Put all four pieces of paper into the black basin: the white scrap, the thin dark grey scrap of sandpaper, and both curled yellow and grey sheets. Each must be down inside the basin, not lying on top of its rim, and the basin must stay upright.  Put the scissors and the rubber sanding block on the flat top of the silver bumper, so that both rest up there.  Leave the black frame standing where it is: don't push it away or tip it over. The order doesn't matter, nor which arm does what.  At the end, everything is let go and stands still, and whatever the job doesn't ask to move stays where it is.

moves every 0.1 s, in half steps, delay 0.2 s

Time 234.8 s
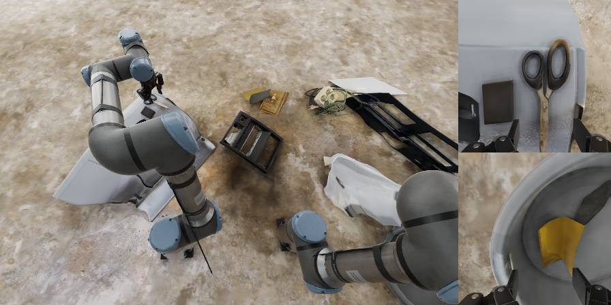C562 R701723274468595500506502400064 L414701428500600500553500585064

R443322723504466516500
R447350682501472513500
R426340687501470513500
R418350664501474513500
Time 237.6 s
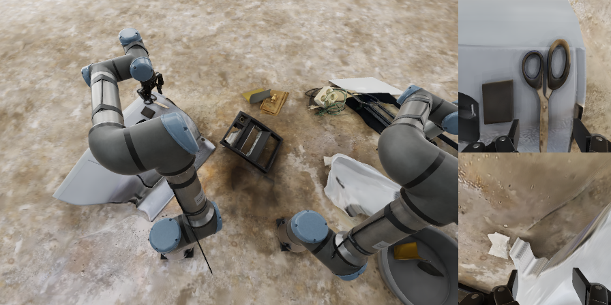C562 R669726363452585480537499407064 L414701428500600500553500585064

R375646587486492506500
R397618569487494504500
R426582545492496503500
R458548523494498503500
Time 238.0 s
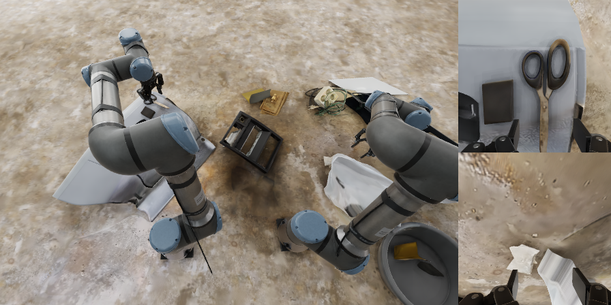C562 R655743375451583473540495409064 L414701428500600500553500585064

R479526510
R489514503
R494508500
R496506499
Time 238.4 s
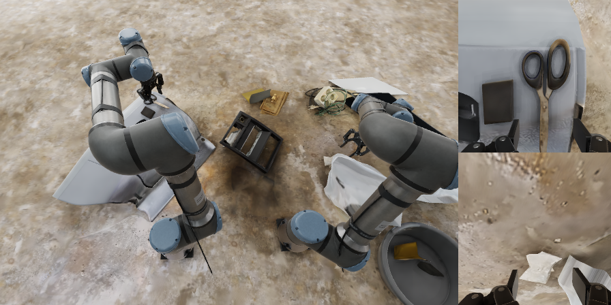C562 R650748378450582471541493409064 L414701428500600500553500585064

hold
hold
hold
hold
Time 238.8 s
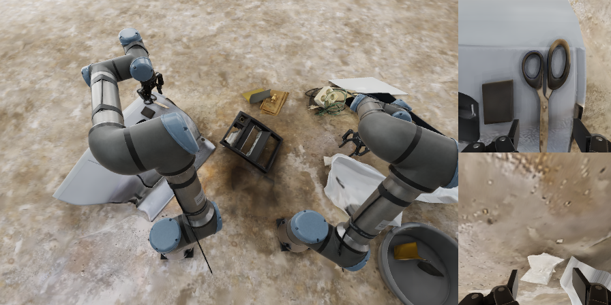C562 R650749377450581471541493409064 L414701428500600500553500585064

hold
R496506496501502499500
R490514490501504499500
R486522486503506500500
R482526484503508500500
R479530484503508500500
R477532486503506500500
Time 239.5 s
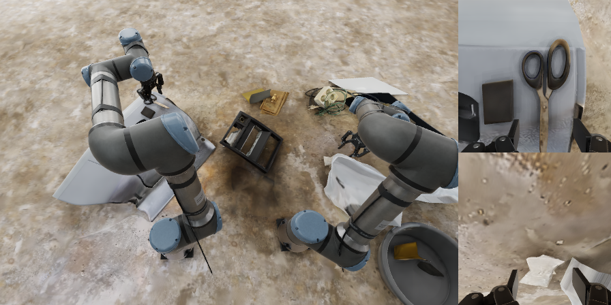C562 R648751376449582472540493409064 L414701428500600500553500585064

R477534486
R476534487
R479530490
R482526493
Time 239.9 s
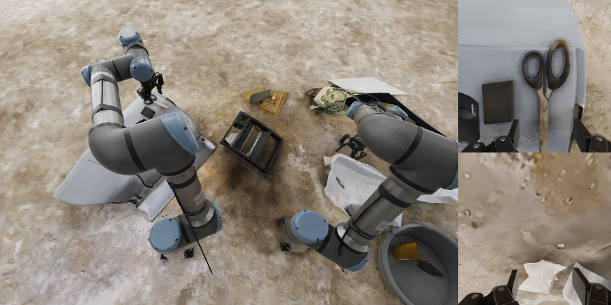C562 R646756374449582474538494408064 L414701428500600500553500585064

R487518496
R492510497
R496506499500500500460
R497502500500500500460
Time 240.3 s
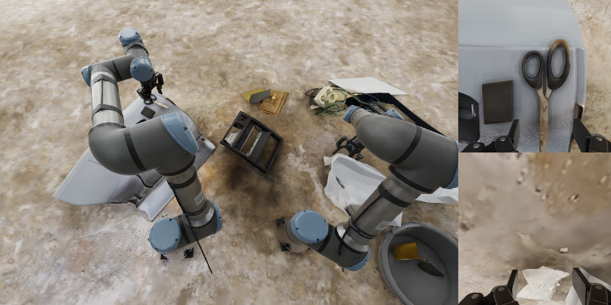C562 R644758373449582474537494407064 L414701428500600500553500585064

R499502501500500500460
hold
R500500500500500500460
R500500500500500500460
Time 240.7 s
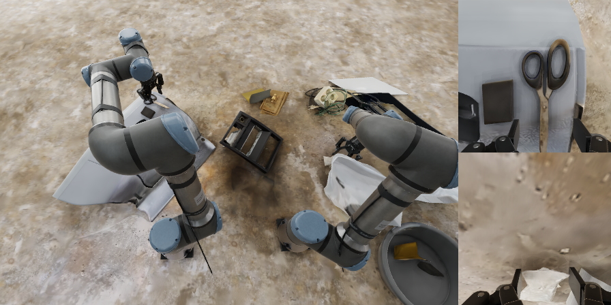C562 R643759373449582474537494407056 L414701428500600500553500585064

R500500500500500500460
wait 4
R497494508
R496488518
R494482528
R494476534
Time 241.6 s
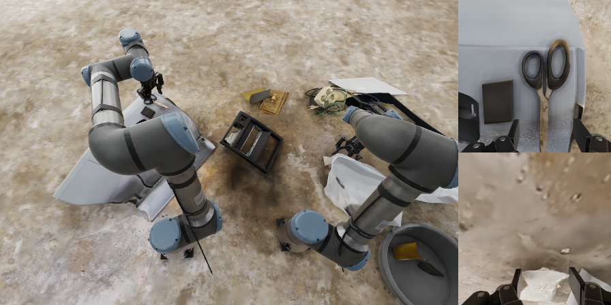C562 R643759373449582474537494407056 L414701428500600500553500585064

R493472535
R494468534
R493464533
R494462531
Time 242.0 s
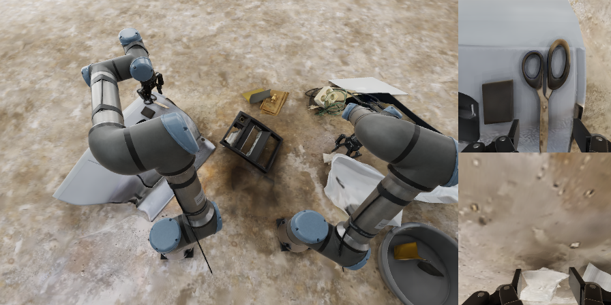C562 R642756377449582474537494407056 L414701428500600500553500585064

R494460531
R496458530
R497466523
R499476516
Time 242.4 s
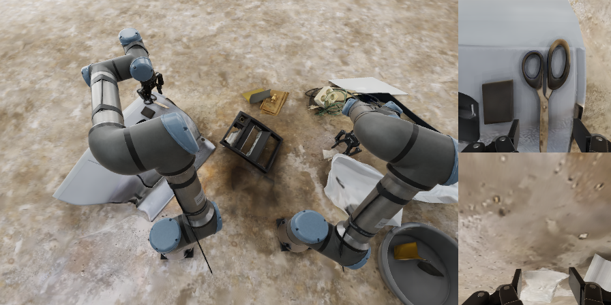C562 R641752381449582474537494407056 L414701428500600500553500585064

R499484510
R500490506
R501492504
R503494503
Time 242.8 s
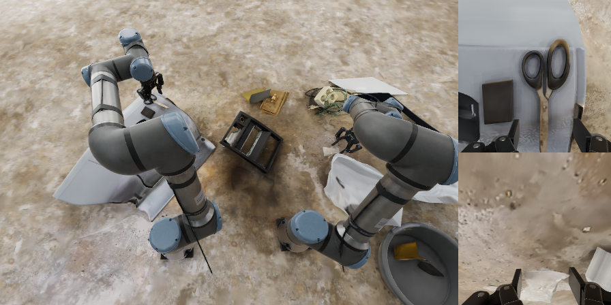C562 R641750383449582474537494407056 L414701428500600500553500585064

R501494501
R501496501
hold
hold
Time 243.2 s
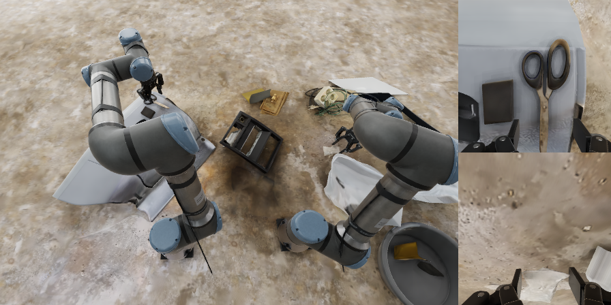C562 R641749383449582474537494407056 L414701428500600500553500585064

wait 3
R513486496500504500490
R550442487499512499490
R599376466500526497490
R647304435500540494490
R629328439500534494490
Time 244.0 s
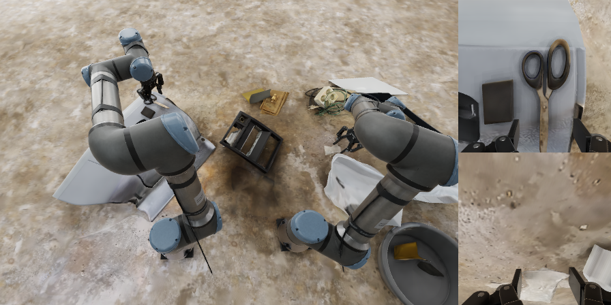C562 R647742382448582477533494406056 L414701428500600500553500585064

R647284404500542494490
R606336422500532494490
R616298390500540494490
R612276363499544493490
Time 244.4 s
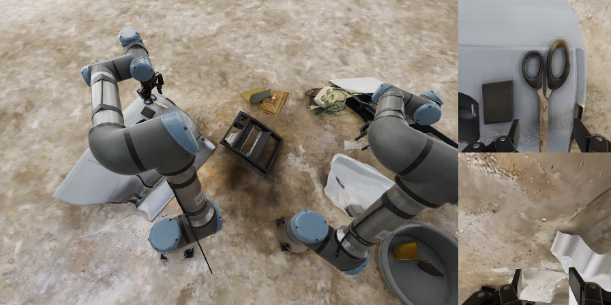C562 R662722374447583484519494402056 L414701428500600500553500585064

R586318383500536494490
R574320376500534494490
R551358395499526496490
R533398425500518497490
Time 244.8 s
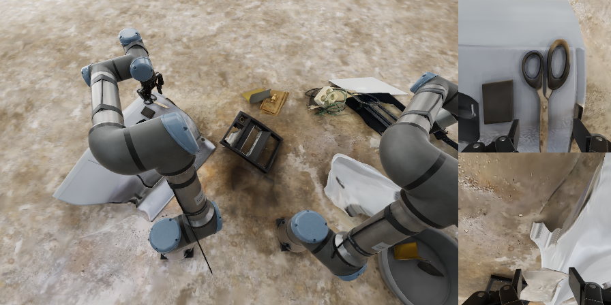C562 R674698360447585493503493400056 L414701428500600500553500585064

R520436452499512499490
R510466473500506500490
R504484487
R503492494
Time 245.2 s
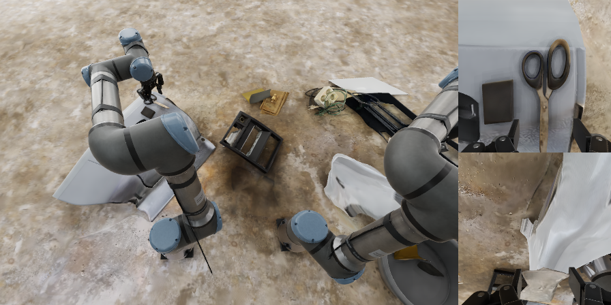C562 R678686351448585496496493400056 L414701428500600500553500585064

R500496497
hold
hold
hold
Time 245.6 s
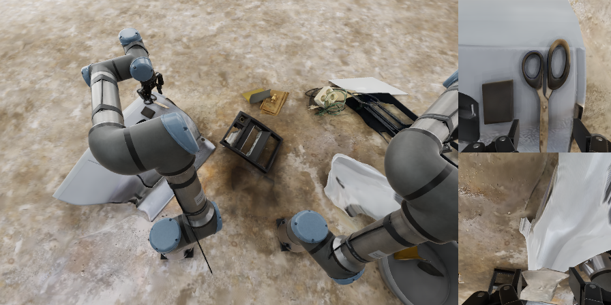C562 R678685350448585497495493400056 L414701428500600500553500585064

hold
R507504490500504500490
R526514460500512497490
R551526412499526496490
R575542352499542493490
R594556288497556492490
R575548318499548493490
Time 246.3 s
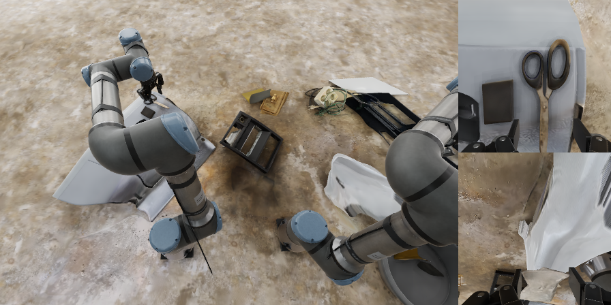C562 R682687344448586500488493401056 L414701428500600500553500585064

R574558274497558492490
R561568230497568492490
R546556277496556493490
R529566231494568492490
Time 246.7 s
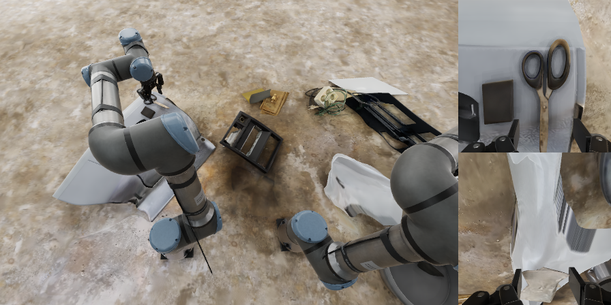C562 R692694319453587511466494406056 L414701428500600500553500585064

R514550299496550493490
R498560254496562493490
R472570217494572492490
R471558267494560494490
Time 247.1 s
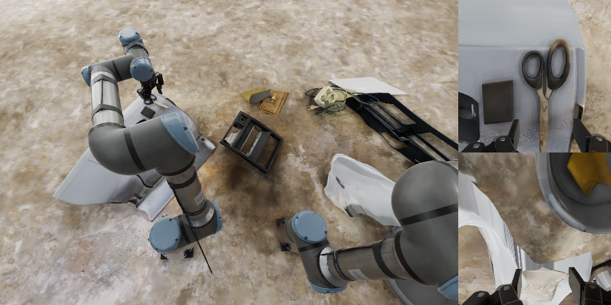C562 R696700290460589521443494418056 L414701428500600500553500585064

R445564244493566493490
R420568241492568494490
R430554296493554496490
R411554298493556496490
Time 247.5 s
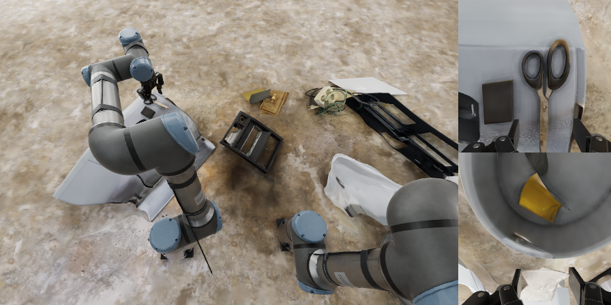C562 R692708259469591529423494437056 L414701428500600500553500585064

R404552316494554497490
R404548333496550496490
R418538370496542496490
R441526412497528497490
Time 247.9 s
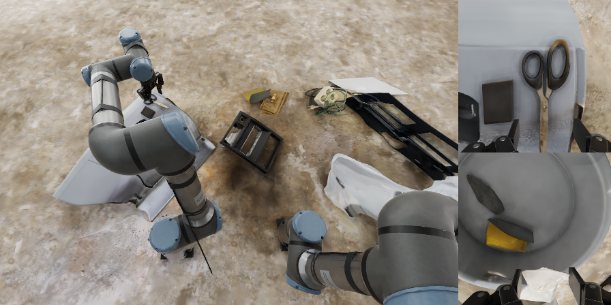C562 R680715232479592533409494459056 L414701428500600500553500585064

R463516449499516499490
R482510473499508501490
R490506487
R496504493
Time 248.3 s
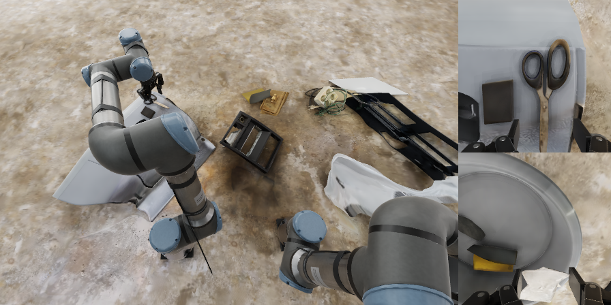C562 R675717224483593534406495467056 L414701428500600500553500585064

R497504497
hold
hold
hold
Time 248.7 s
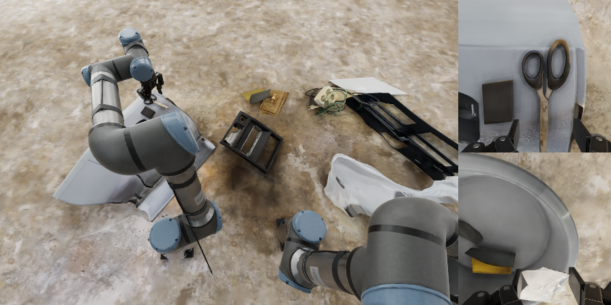C562 R674717223483593534405494468056 L414701428500600500553500585064

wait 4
R510520507
R531572520500494500490
R552638538500488500490
R566694558501482501490
R564718569501480501490
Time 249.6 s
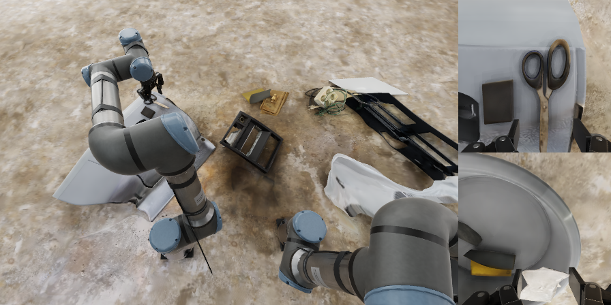C562 R676723224482593533406494467056 L414701428500600500553500585064

R548694565503482503490
R531640548501488501490
R517586531501492501490
R508546517
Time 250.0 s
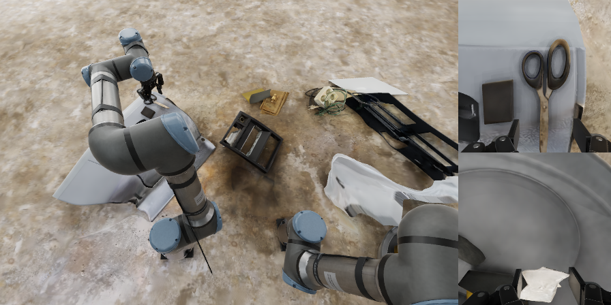C562 R683747232479592533409493460056 L414701428500600500553500585064

R503522508
R501510504
R501504501
hold
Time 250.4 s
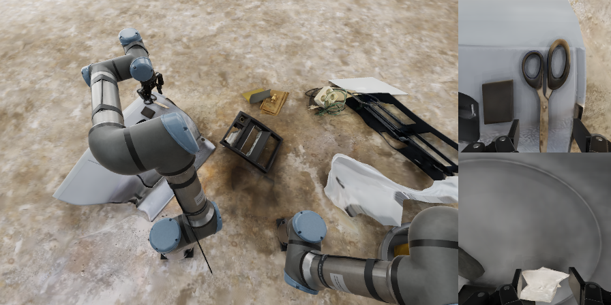C562 R684752234478592532410493458056 L414701428500600500553500585064

hold
hold
R500498500500500500514
R500498500500500500514
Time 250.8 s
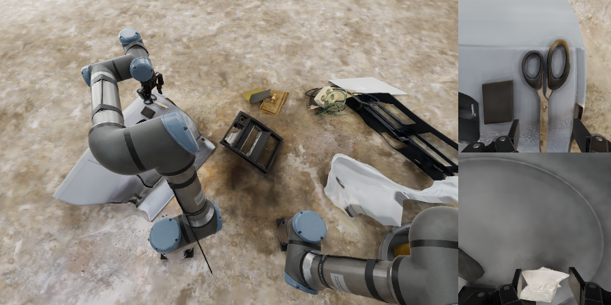C562 R684753234478592532410493458056 L414701428500600500553500585064

R500498500500500500514
R500498500500500500514
R500498500500500500513
hold
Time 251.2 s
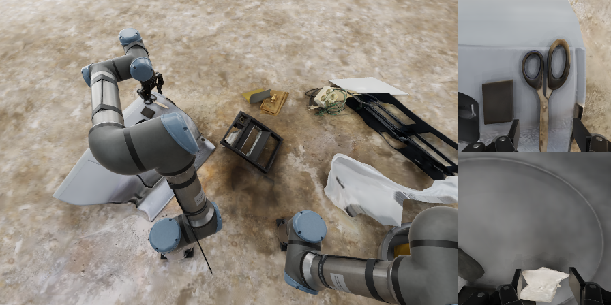C562 R684753234478592533410493458071 L414701428500600500553500585064

hold
hold
hold
hold
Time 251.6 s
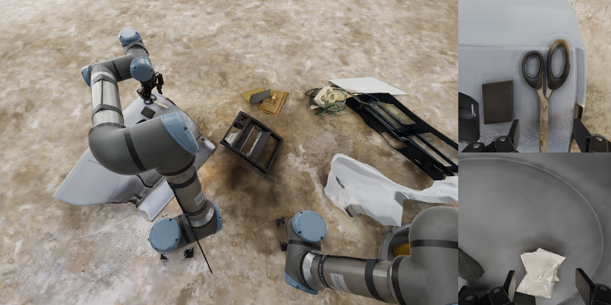C562 R684752234478592532410493458070 L414701428500600500553500585064

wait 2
R503490494
R506478492
R507468487
R509462486
R507468487
R504476490
R501486493
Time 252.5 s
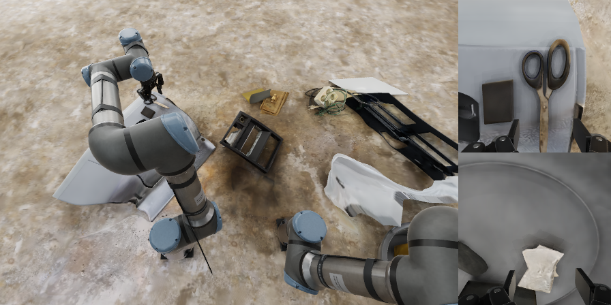C562 R685749233478592533410493458070 L414701428500600500553500585064

R501492496
R500496497
hold
hold
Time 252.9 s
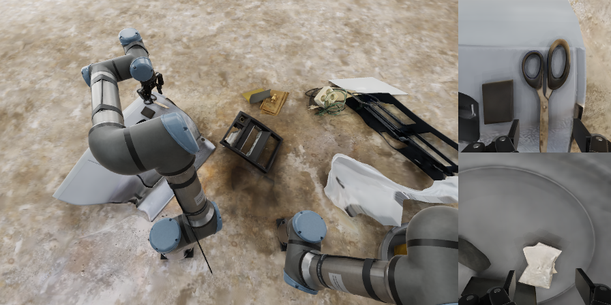C562 R686747232478592533410493458070 L414701428500600500553500585064

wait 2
L510502507500502503500
L537508523500506511500
L579516548501510524500
L633522577506514537500
L689526599510518550500
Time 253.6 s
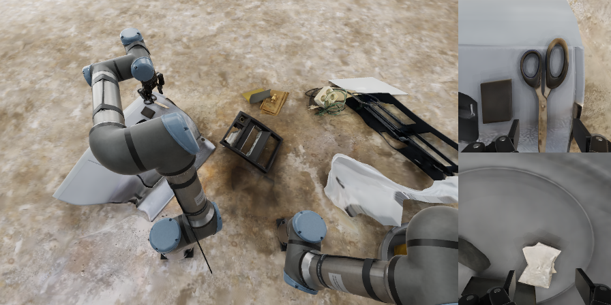C562 R686747232478592532410493458070 L416701430497600500554502584064

L742524612518522558500
L702518589517518545500
L736512584525520548500
L763506574532520547500
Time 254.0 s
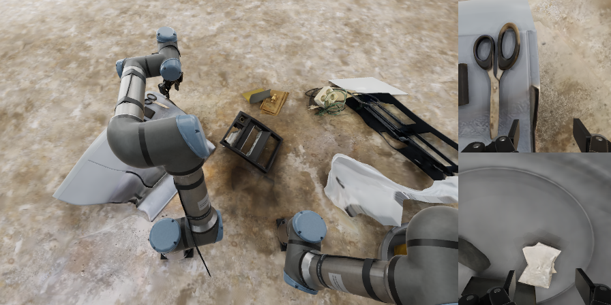C562 R686747232478592532410493458070 L439704441477597505559510580064

L715504554528516537500
L739498544534516537500
L743494529537516534500
L738490517537514528500
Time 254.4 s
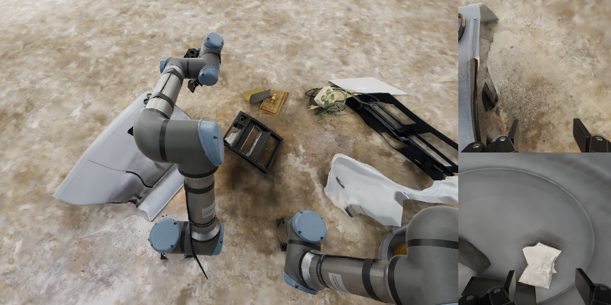C562 R686747232478592532410493458070 L466705450461590518563512576064

L698492509531512523500
L639494503523508514500
L582496500514506509500
L544498499507502504500
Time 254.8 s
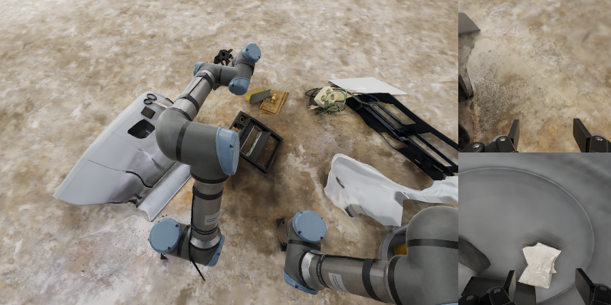C562 R686747232478592532410493458070 L492704452453582533566509574064

L523500500
L511500500
L506500500
hold
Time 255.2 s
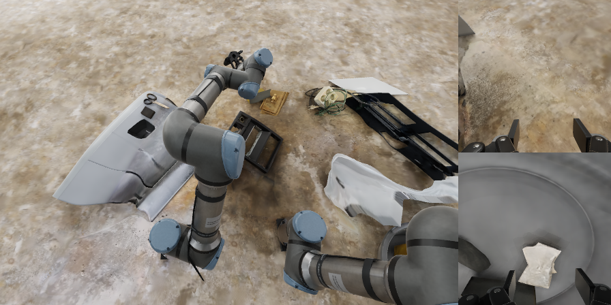C562 R686747232478592532410493458070 L497704452452580536567508574064

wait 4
L510506510501502501500
L541518530504504504500
L589540561510508507500
L650566588516514510500
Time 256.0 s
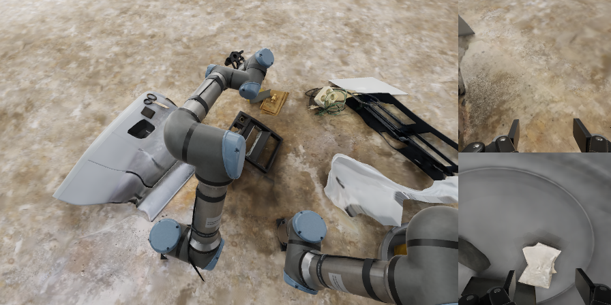C562 R686747232478592532410493458070 L500705453451579536567508574064

L706598605523518514500
L677586584518516513500
L711610578521518513500
L736634561524518513500
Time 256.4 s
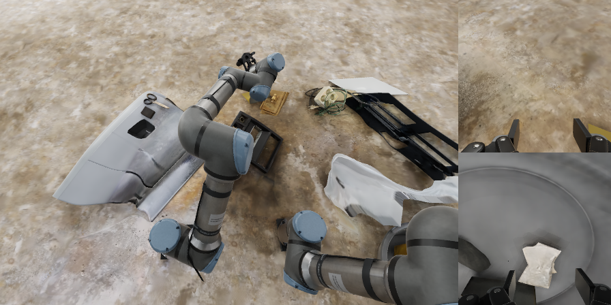C562 R686747232478592532410493458070 L517713463450575544571507570064

L692612543520514511500
L715634526523516511500
L721646506524516510500
L674618499520514509500
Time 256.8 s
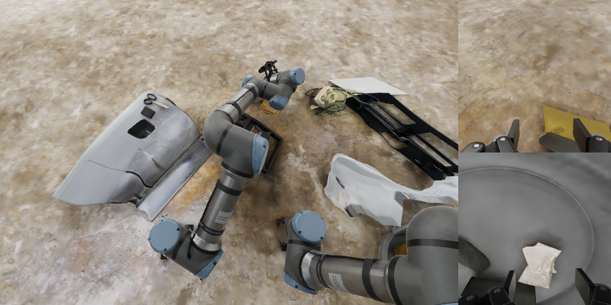C562 R686747232478592532410493458070 L542727470449568553575504566064

L673622483520514509500
L651612473518512507500
L624594472516510504500
L588568478511508503500
